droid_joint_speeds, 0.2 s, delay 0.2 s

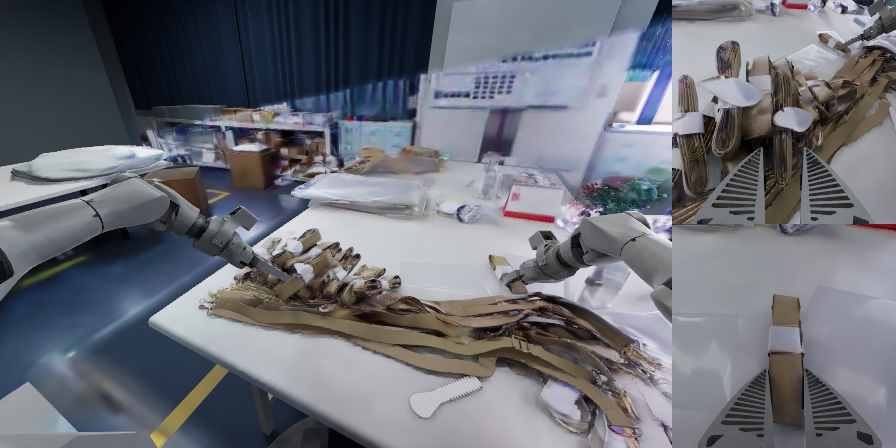R joints -36 -45 -29 -42 34 -48 21, 453 -558 31, 59 -4 -81, -7 -100 0, 42. L joints 23 58 63 -80 -47 42 -53, 372 179 139, 25 -63 -73, -81 -55 20, 48. Base. Camera -239 24 607, 89 0 -46, -1 -100 -1

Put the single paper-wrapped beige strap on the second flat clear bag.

[-0.01, 0.00, 0.01, -0.04, 0.01, -0.01, -0.02, 0.52, 0.08, -0.17, 0.06, 0.22, 0.03, -0.11, 0.01, 0.60, 0.000, 0.000, 0.00]
